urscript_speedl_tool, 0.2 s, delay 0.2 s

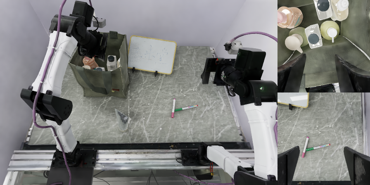R 330 533 410, -3 57 82, 100 0 3, 88. L -166 553 514, 19 86 48, 96 -5 -28, 59. Camera 852, 3 86 51, 100 -4 0

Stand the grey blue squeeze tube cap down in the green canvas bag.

speedl(in_tool([0.000, 0.000, 0.000, 0.00, 0.00, 0.00]), a=5) # right
rq_move(8) # right
speedl(in_tool([-0.032, 0.104, -0.060, -0.41, 0.12, 0.54]), a=5) # left
rq_move(83) # left
